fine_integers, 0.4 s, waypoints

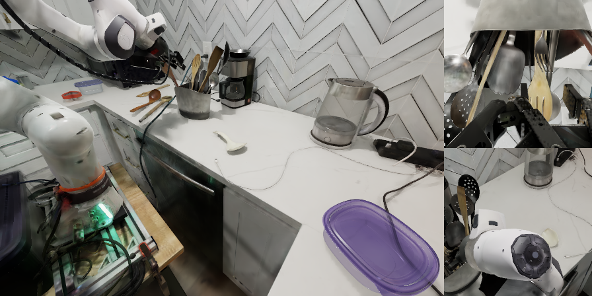R 473 150 248, 72 18 -67, -25 97 -1, 42. Camera 42 -592 411, 55 60 -58, 73 -68 0
47273,15049,24772,-2911,22848,1199,4163

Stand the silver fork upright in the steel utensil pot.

45543,13539,31104,-2774,27193,568,4934
